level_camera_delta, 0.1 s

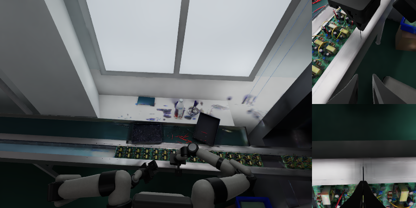R 142 1114 414, -6 100 -1, -100 -5 7, 1. L 8 1035 342, 74 58 34, 41 1 -91, 16. Camera 1161, 0 76 65, 100 -1 0

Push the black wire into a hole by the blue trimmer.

R498498502501500500499 L500502497498500499501
